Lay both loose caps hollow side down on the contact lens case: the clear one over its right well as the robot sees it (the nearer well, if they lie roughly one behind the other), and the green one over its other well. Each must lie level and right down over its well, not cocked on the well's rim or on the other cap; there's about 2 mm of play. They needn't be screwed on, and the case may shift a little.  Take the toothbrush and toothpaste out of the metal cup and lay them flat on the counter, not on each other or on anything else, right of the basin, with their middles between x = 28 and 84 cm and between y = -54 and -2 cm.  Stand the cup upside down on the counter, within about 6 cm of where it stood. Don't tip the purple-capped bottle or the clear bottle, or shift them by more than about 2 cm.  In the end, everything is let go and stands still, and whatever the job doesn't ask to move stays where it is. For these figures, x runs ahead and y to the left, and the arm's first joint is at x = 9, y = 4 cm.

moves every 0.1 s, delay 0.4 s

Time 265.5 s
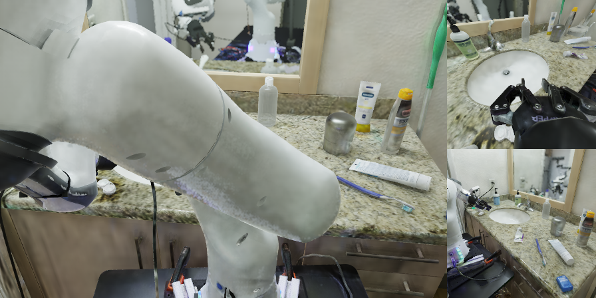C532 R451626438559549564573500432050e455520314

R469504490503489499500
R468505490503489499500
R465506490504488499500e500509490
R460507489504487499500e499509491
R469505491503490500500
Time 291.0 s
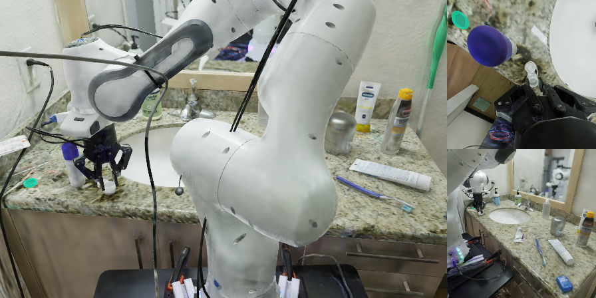C532 R425639427500600498586501552029e531522407

hold
hold
hold
R501500500501500499517
R501500500501500499517
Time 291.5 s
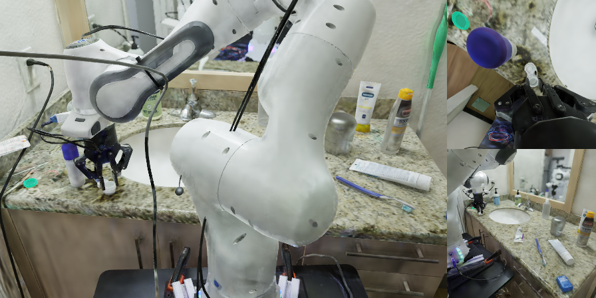C532 R425640428500600499585501552029e531522408

R501500500501500499517
R501500500500500499510
hold
hold
hold
hold
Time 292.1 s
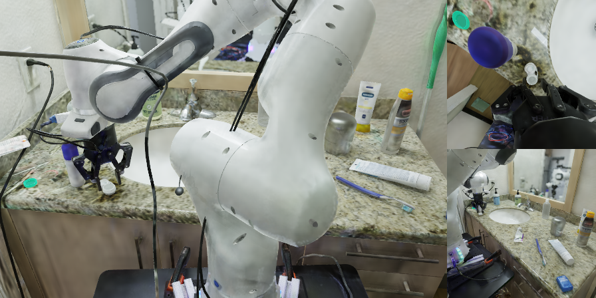C532 R425640428500600499585501553046e531522408

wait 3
R500503500
R500507500
R500507500
R500506500
R499504501
R498502501
R497502501
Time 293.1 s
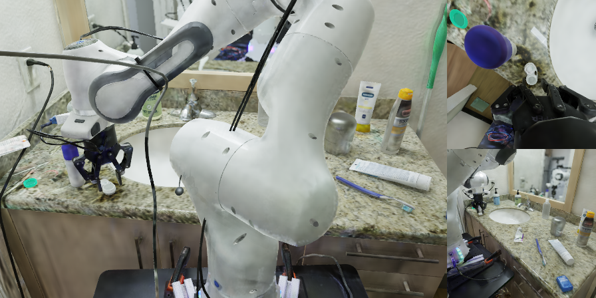C532 R426640428501600499585500553046e531522408

R496501500
R495501499
R494500498
R493500498
R493500498
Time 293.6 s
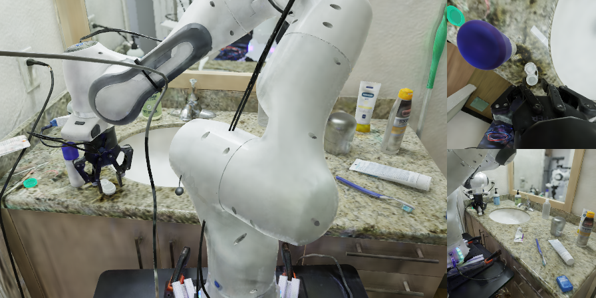C532 R426641428501600498585500553046e530523409

R493501498
R495501499
R497501499
R498501500
hold
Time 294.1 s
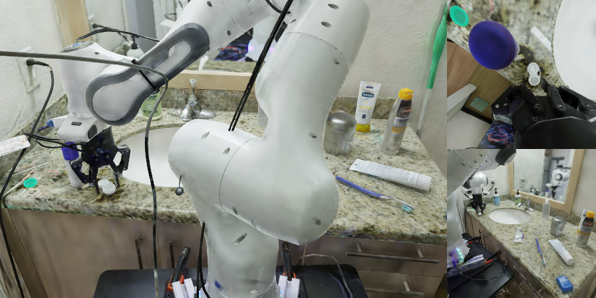C532 R424641427501600499584500554046e529523409

hold
hold
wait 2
R498500500
hold
hold
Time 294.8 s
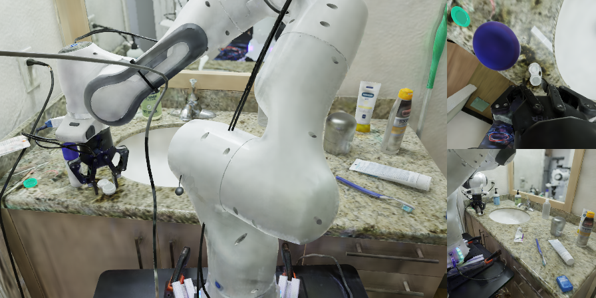C532 R423641427501600499585499553046e528523409

hold
hold
hold
R502499500
R503497500
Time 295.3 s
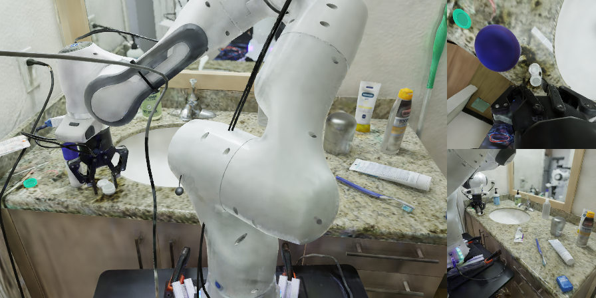C532 R423641427501600499585500553046e528523409

R502490497502500501500
R501483494503500502500
R498474483506500504500
R496468473510499505500
R495469464512499506500
R496474459514499506500
R496479457515499507500
R495482458515499507500
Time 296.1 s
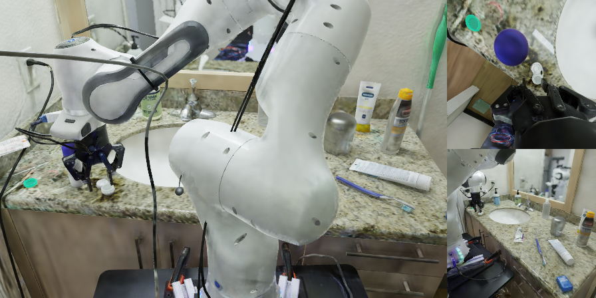C532 R420635424496600503585502553046e530520407

R493484459515499507500
R491485462515500508500
R484487467516500508500
R478489472517500509500e471469469
R478491480516500508500e467470470
